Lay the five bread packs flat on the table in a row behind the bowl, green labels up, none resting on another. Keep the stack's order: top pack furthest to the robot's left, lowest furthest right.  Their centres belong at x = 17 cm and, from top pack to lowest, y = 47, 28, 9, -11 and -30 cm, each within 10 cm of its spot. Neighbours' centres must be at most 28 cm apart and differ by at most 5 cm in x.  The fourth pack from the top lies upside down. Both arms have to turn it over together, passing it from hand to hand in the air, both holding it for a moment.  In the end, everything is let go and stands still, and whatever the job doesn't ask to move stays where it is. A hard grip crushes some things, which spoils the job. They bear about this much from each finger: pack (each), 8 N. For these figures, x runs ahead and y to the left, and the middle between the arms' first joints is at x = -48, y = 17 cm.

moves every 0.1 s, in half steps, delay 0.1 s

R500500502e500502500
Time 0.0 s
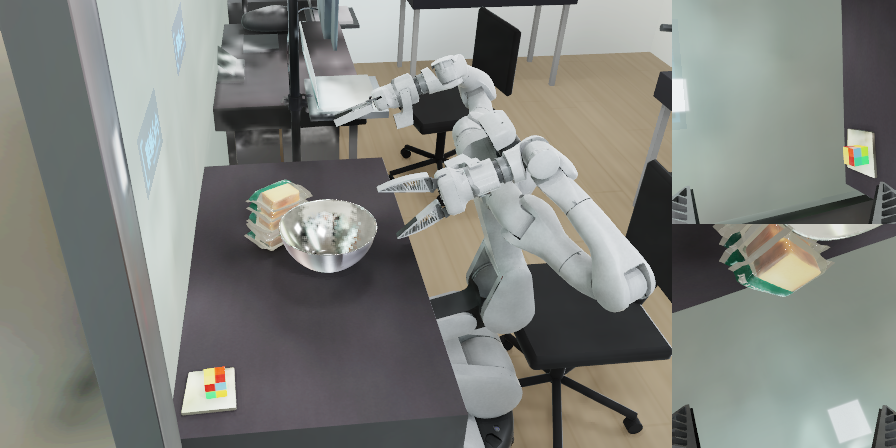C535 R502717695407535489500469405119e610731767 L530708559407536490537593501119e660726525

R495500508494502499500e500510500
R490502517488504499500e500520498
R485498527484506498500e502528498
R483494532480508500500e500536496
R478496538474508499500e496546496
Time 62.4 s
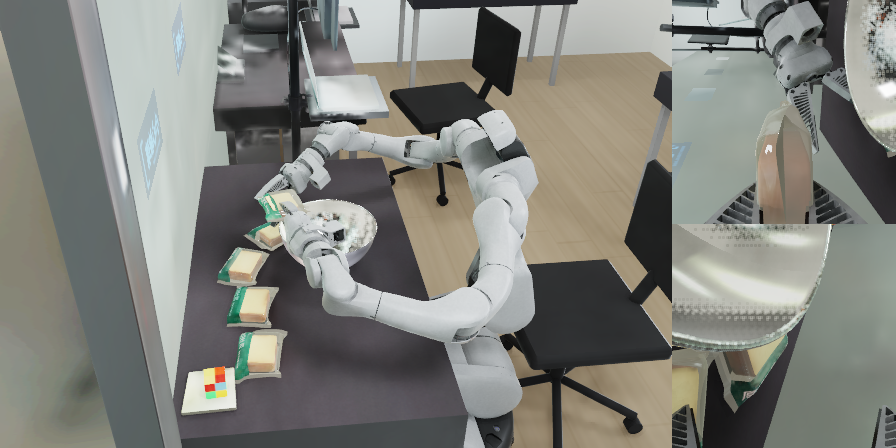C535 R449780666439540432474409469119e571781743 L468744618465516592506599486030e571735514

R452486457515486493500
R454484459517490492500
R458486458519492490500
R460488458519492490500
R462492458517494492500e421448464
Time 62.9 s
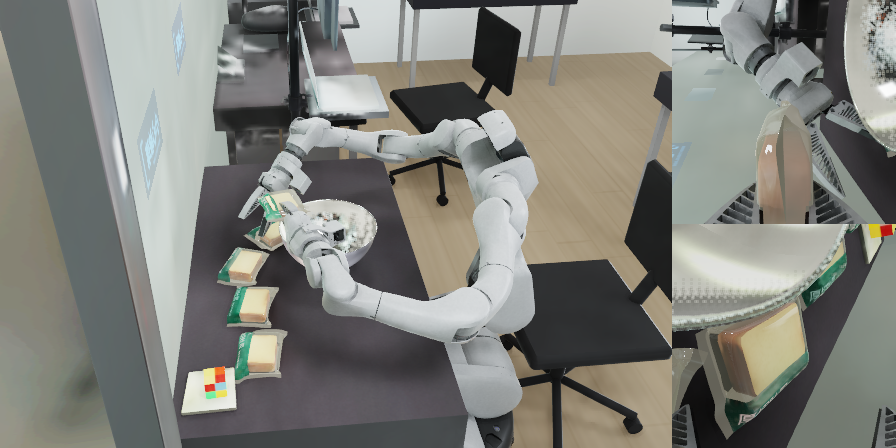C535 R440785655452558434468419451119e548772736 L468744618465516592506599486030e571735514

R469508469513496495500e450458481
R471516485508500497500
R481530490
R491538491
R511526507e517496526
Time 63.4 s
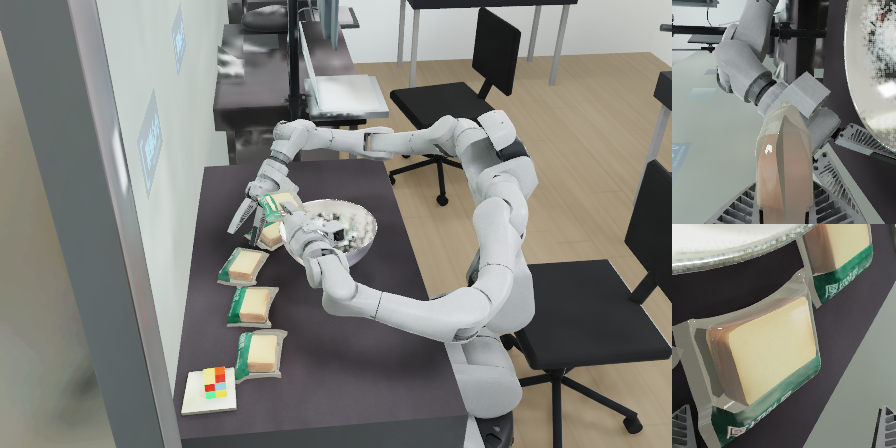C535 R434791649456566439466425443119e539767731 L468744618465516592506599486030e571735514

R532514521e530490545
R535498534
R539500530
R542504526
R542506526
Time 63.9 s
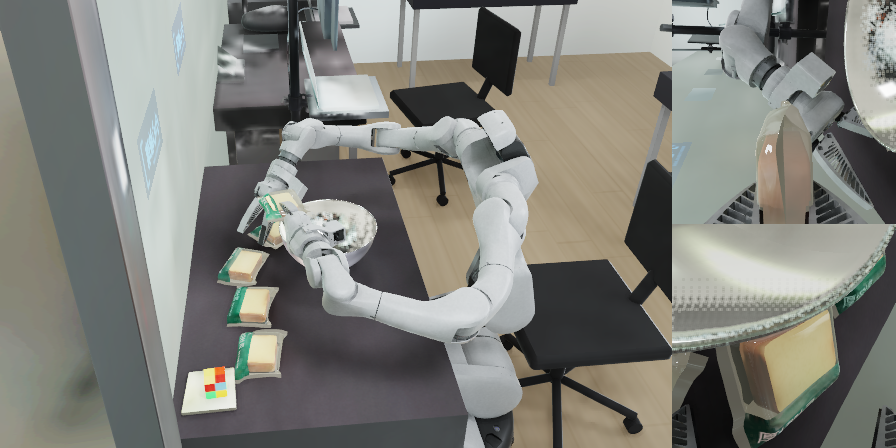C535 R441792653456566439466425443119e546766739 L468744618465516592506599486030e571735514

R541506528e540480546
R539506530e542476546
R537506536
R537504536
R537506532
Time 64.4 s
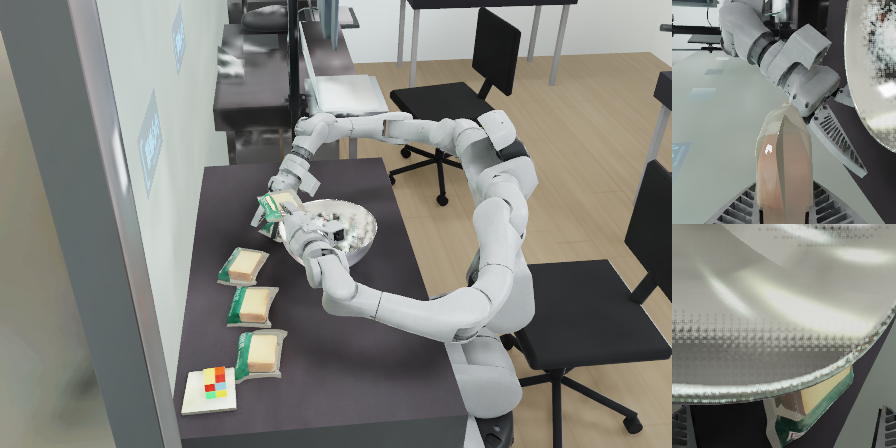C535 R450792660456566439466425444119e555762749 L468744618465516592506599486030e571735514

R533508528
R529486527498498500500e529498515
R527462527496498502500e527502511
R528464523492498501500
R525460527489498505500
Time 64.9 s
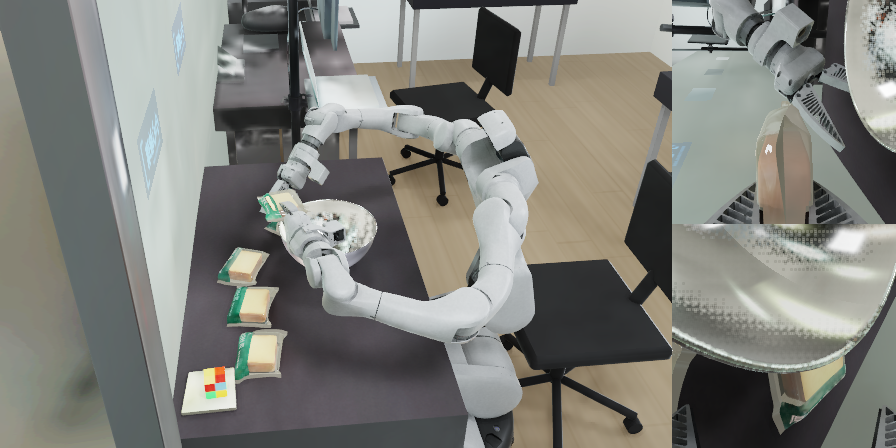C535 R456784667455563437469422445119e563759754 L468744618465516592506599486030e571735514

R514442536475496513500e543518508
R508436541464494516500e534562485
R526468545463494512500
R539474550469496513500
R565508557484498502500
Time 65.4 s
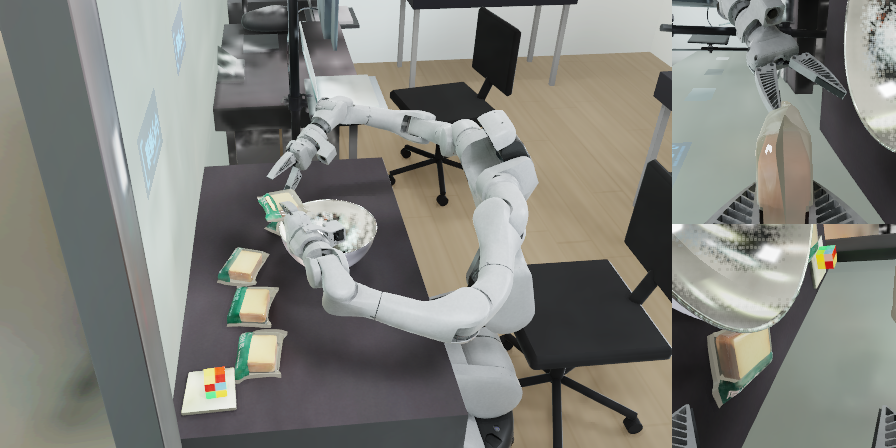C535 R459766677449537422484407466119e573765755 L468744618465516592506599486030e571735514

R582530561495502493500
R581542549501502490500
R575548536505502488500
R556534524507502491500
R541526514505502492500
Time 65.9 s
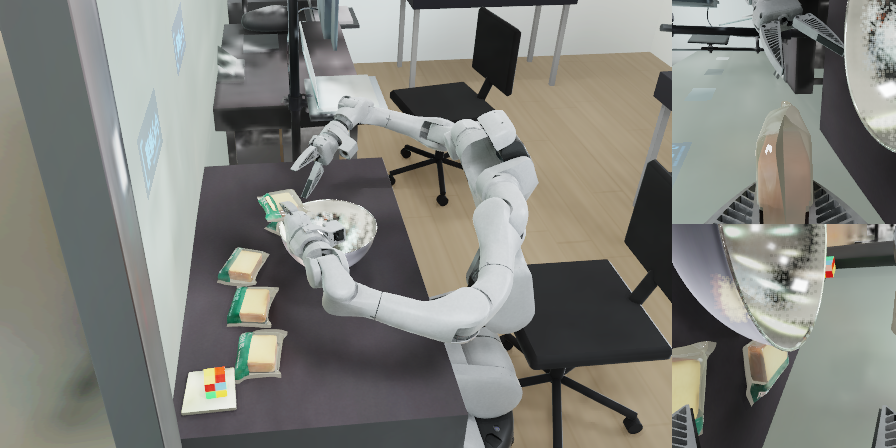C535 R476770691448537423481407468119e588771755 L468744618465516592506599486030e571735514

R522514504
R508506499
hold
hold
hold
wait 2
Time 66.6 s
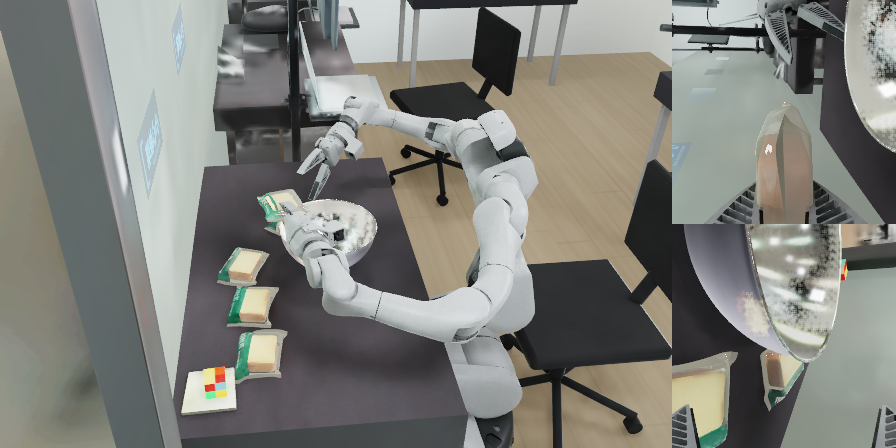C535 R480772692448540424479408466119e592772755 L468744618465516592506599486030e571735514

hold
hold
R512514499500502500460
R524530496500504500460
R531546495498506500460
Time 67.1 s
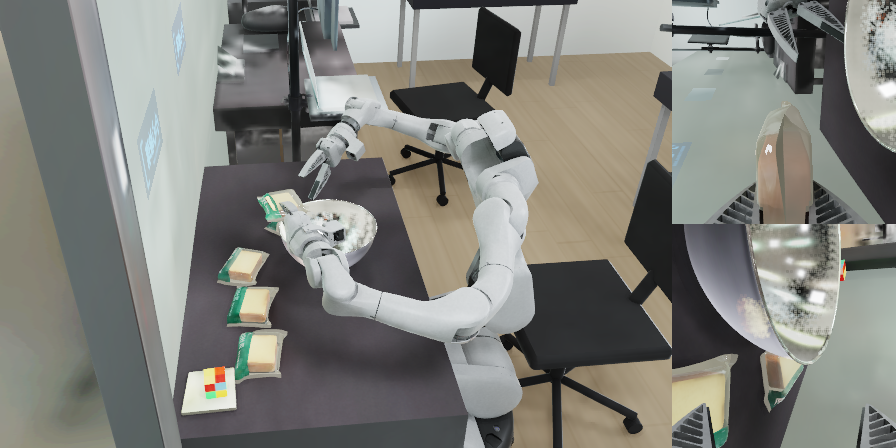C535 R481774692448539424479408467087e594773754 L468744618465516592506599486030e571735514

R535550495498506500460
R535548495498506502460
R537546494498506502468
R533548491498506502483
R531550489498506502500
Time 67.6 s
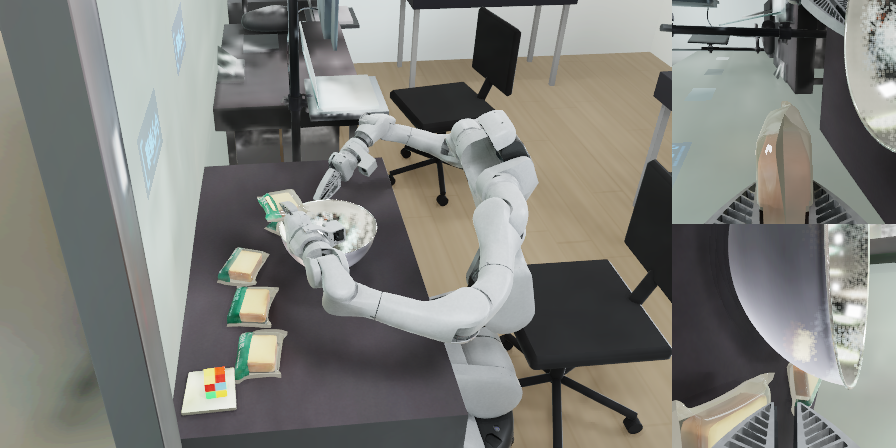C535 R489786691443538427477408469007e606783746 L468744618465516592506599486030e571735514

R518550480498504500505
R505552472
R487546467
R474540461500502504500
R464530460e476530461
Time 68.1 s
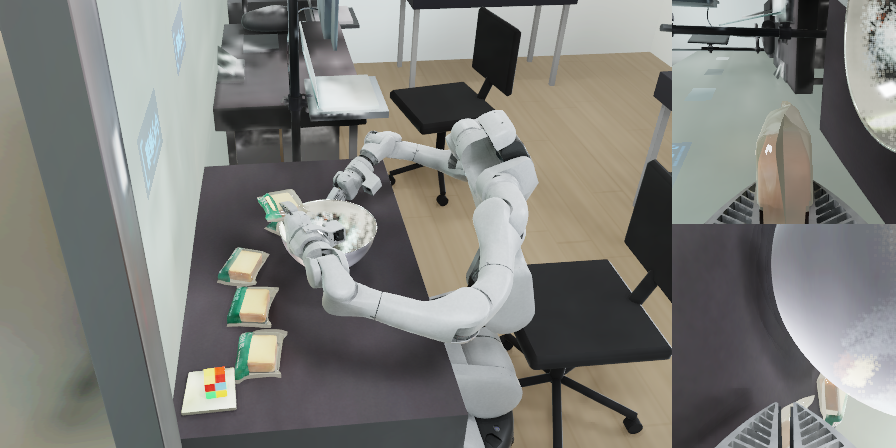C535 R491800685442538428476408470006e611791737 L468744618465516592506599486030e571735514

R462518460
R458506462
R456502461
R458498480
R462496496
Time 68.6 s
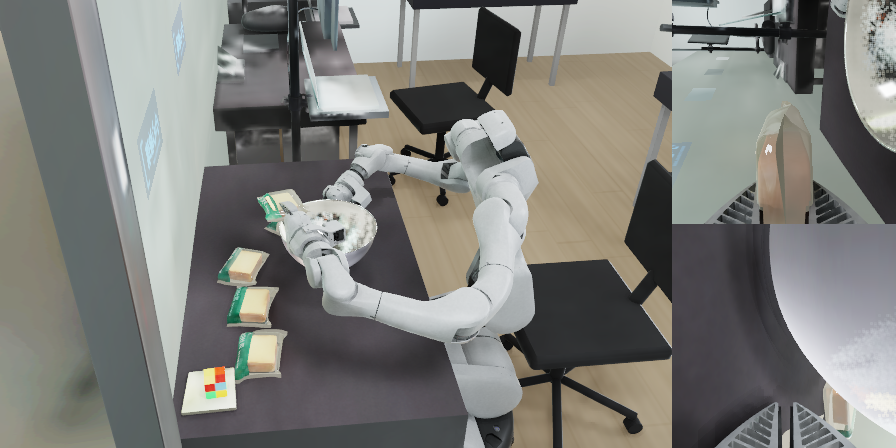C535 R482804675441537428477407471006e604796730 L468744618465516592506599486030e571735514

R456498522
R446498541502502500500
R441494550504504498500
R440492554
R440494556502504500500 L488506517496502498500
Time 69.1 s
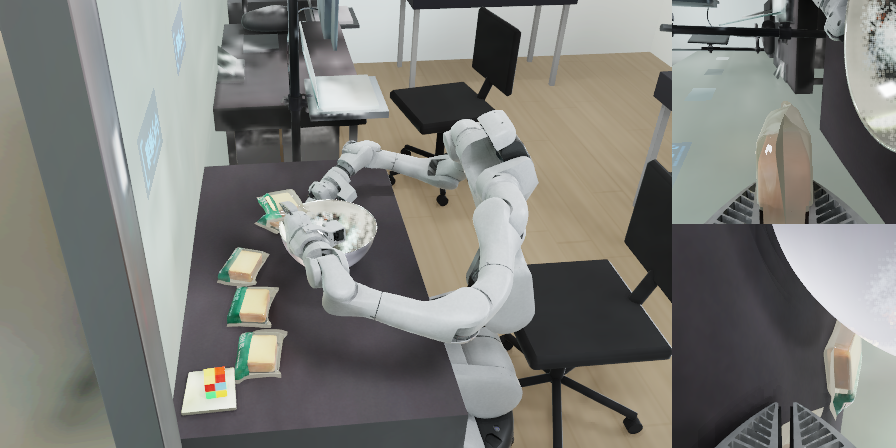C535 R470805683440539430475408470006e593794734 L468744618465516592506599486030e570735514

R438492556502504500500 L476514534492502497500
R440492556504504500500 L459516562486504497500e434516535
R438490558504504500500 L447528583478508496500e410514555
R440490558502504500500 L441530605477508494500
R440488560502504500500 L440532615475506493500
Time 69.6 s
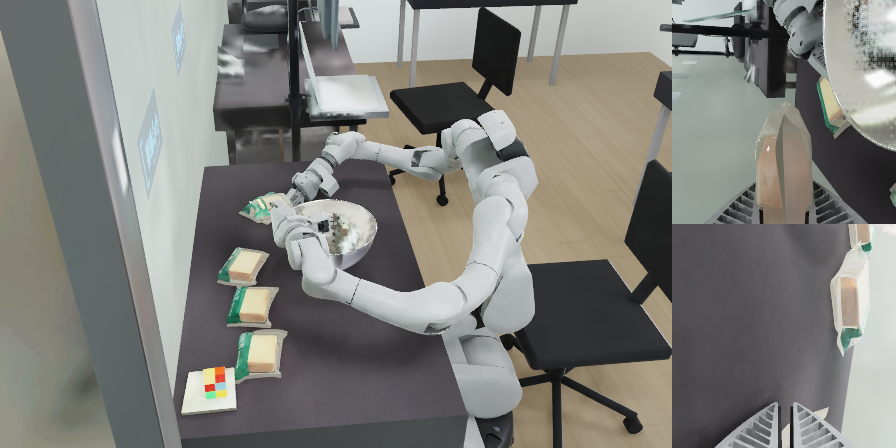C535 R455805698438542433472409470006e579788738 L459752630469530590511595472030e557737523

R440490560504504500500 L442532617474504495500
R437490562504504500500 L444536619474504495500e411480605
R444488559504504500500 L448544619474502495500e420480614
R446484555 L455552622475500493500
R464484535502502500500 L462558613475498493500
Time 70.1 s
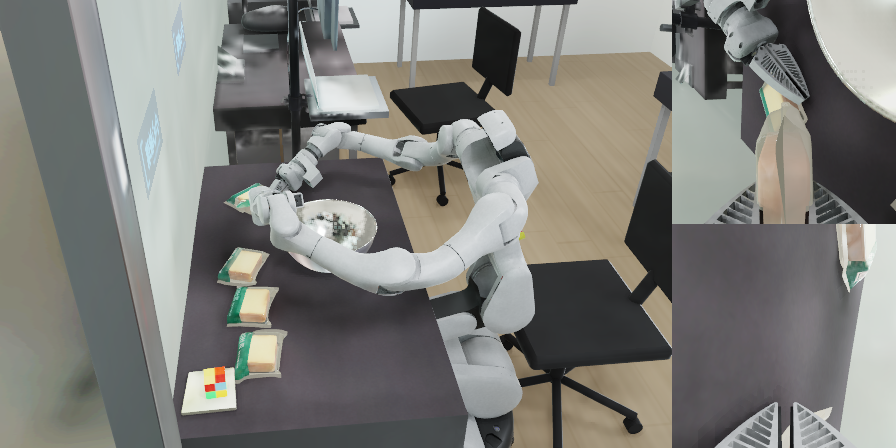C535 R442806712437544436469410469006e564780741 L444766658474553581517585450030e535732547

R478480520e488474517 L465558605477498494500
R495470506e513482525 L476560582482498496500
R505454507 L485554565488500499500
R509436511502502500500 L494550536494500499500
R504420522502504500500 L500540518
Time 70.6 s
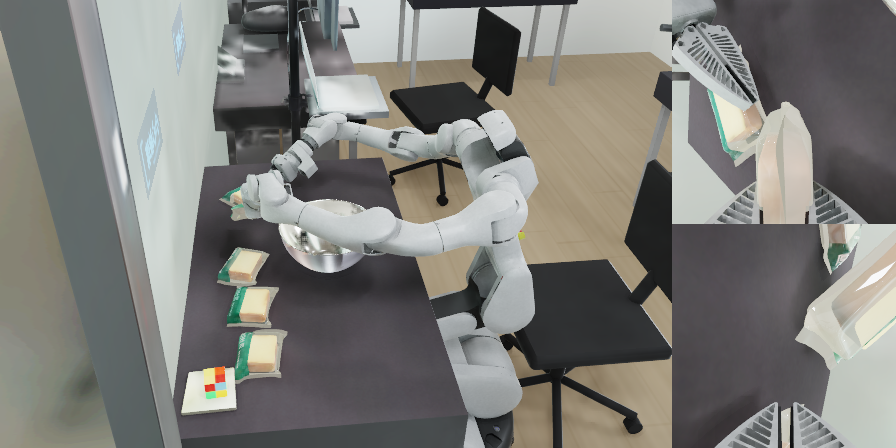C535 R439797716436544437469410469006e561773745 L436782678474566570522575437030e526724573

R493412548500514504500 L501538506e500512518
R487416565500522504500 L502536502
R490442561498524502500 L502520500e499508512
R491454553498522502500 L502508498
R494474536498514500500 Le499502510
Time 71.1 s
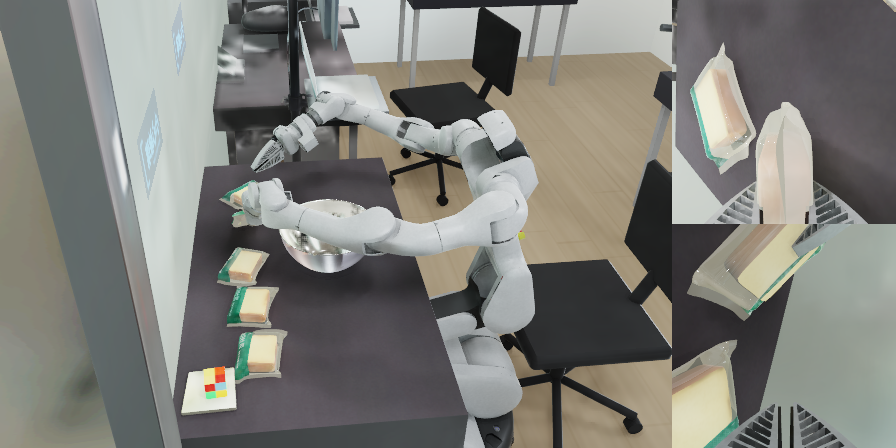C535 R436776729425540447468408476006e567769751 L436790679475567570522575437030e526725576

R495480526500510500500
R497486514
hold
hold
hold
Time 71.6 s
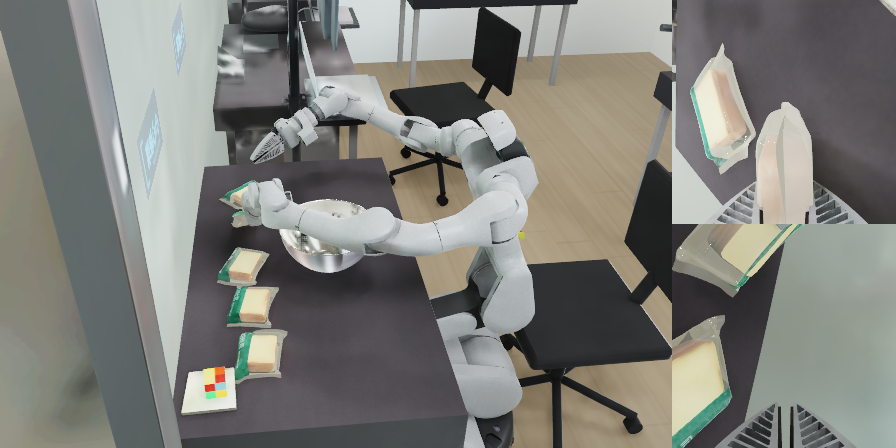C535 R436772734422540452466408479006e569769752 L436790679474567570522575437030e526726576

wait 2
R500502500500500500540 L500502500498500500540e499494510
R500502500500500500540 L500504500498500500540e499494508
R500500500500500500540 L500500500502500500540
R500500500500500500540 L500508498500500500540
R500500500500500500540 L502514496500500498540
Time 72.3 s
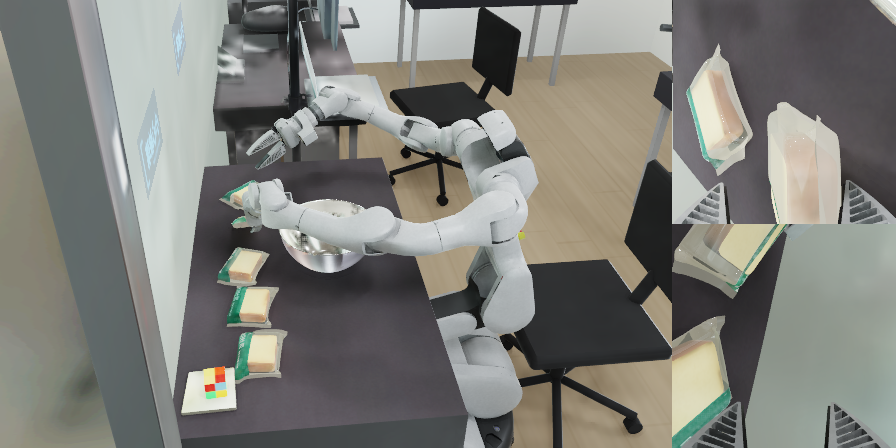C535 R436772733422540452466408478063e570769752 L436791679475567570522574437085e526725576

R500500500500500500540 L503516494500500500526
R500500500500500500534 L502514496500500500511
R500500500500500500518 L499514494
R500500500500500500506 L501494486
L504476478
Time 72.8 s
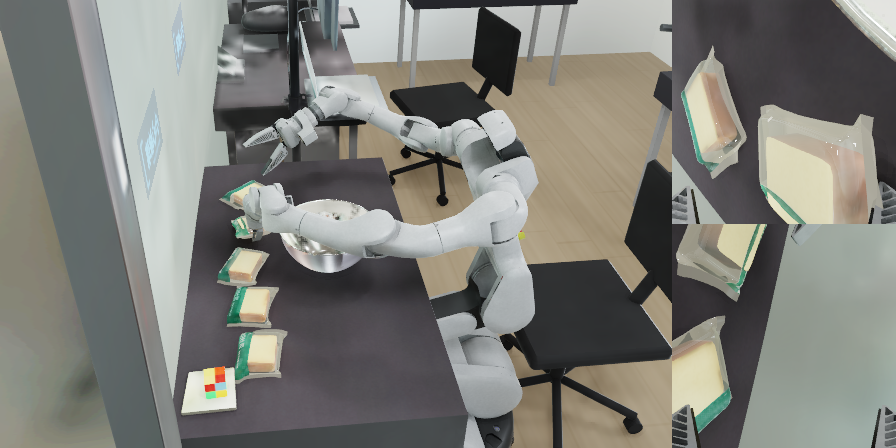C535 R436772733422540452466408478118e570769752 L437793678475567570521574437118e526727574

L508448465
L511432451502498500500
L514426441504498502500e515514429
L514428437506498503500e519512432
L517446447506500501500
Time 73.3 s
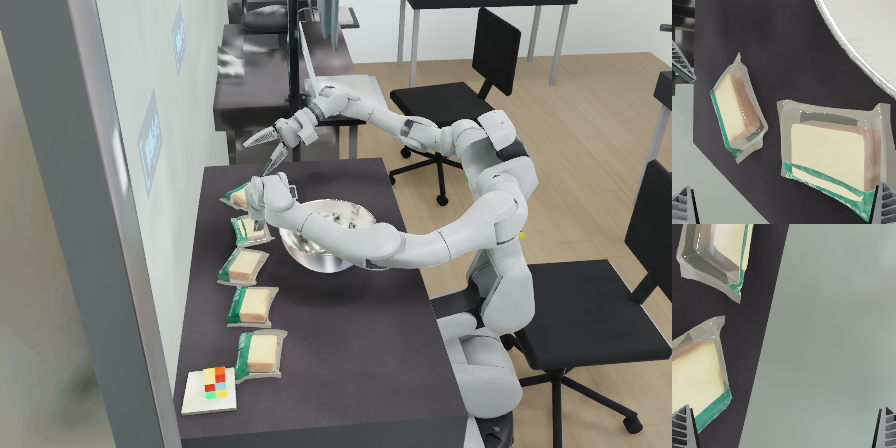C535 R436772733422540452466408478119e570769752 L441776668474565572520576439118e529728561

L511452453
L510466465504498500500
L507472475
L503492486
L501498494
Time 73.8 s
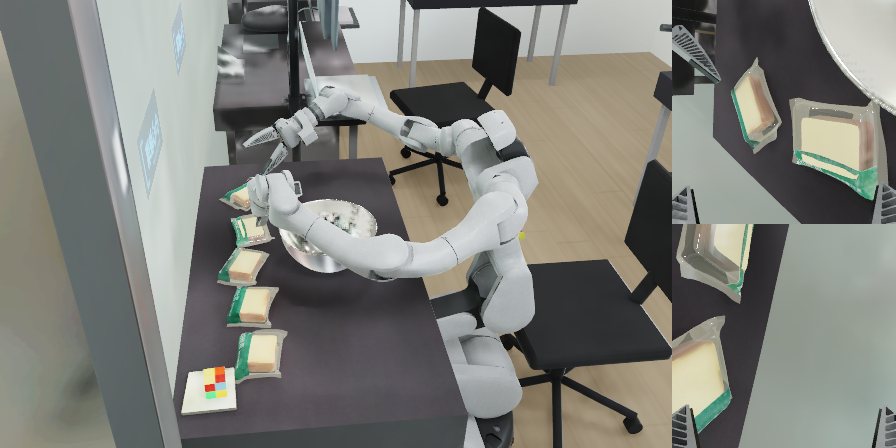C535 R436772733422540452466408478119e570769752 L443766660473562574520579441118e532728551

hold
hold
hold
hold
hold
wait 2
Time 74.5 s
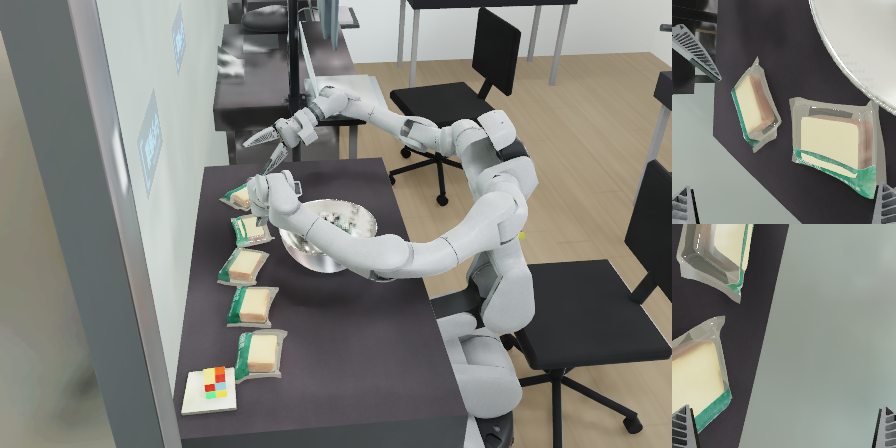C535 R436772733422540452466408478119e570769752 L443766659473562574520579442118e532728551

hold
hold
hold
hold
hold
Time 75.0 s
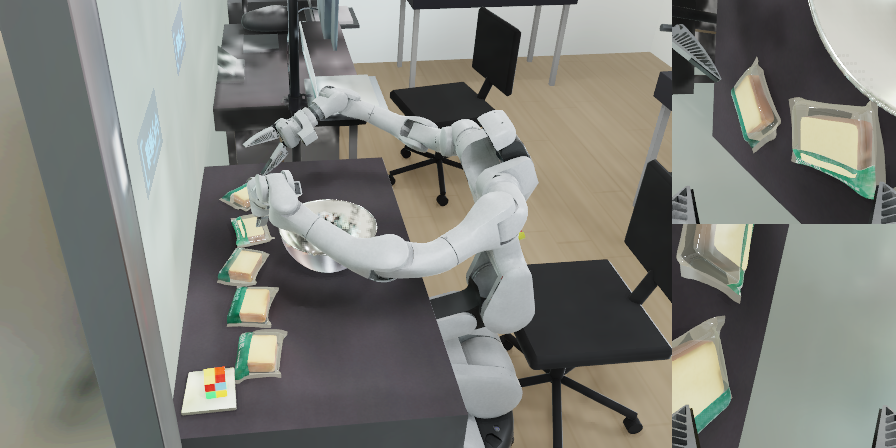C535 R436772733422540452466408478119e570769752 L443766659473562574520579442118e532728551

hold
hold
hold
hold
hold
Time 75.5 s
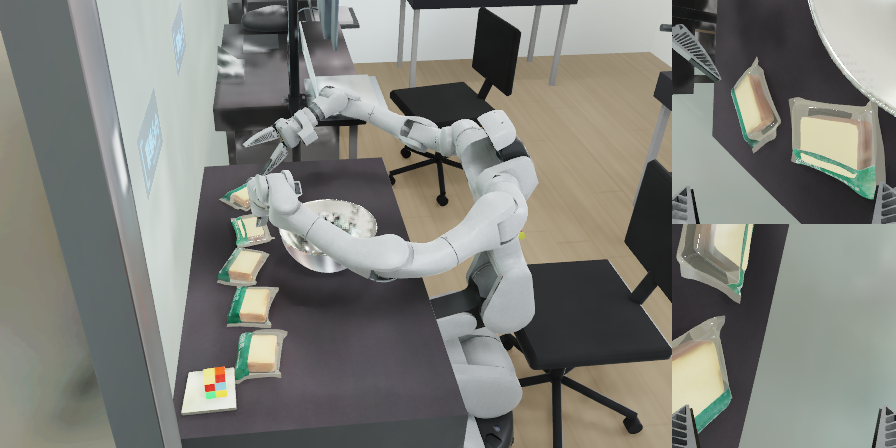C535 R436772733422540452466408478119e570769752 L443766659473562574520579442118e532728551

done
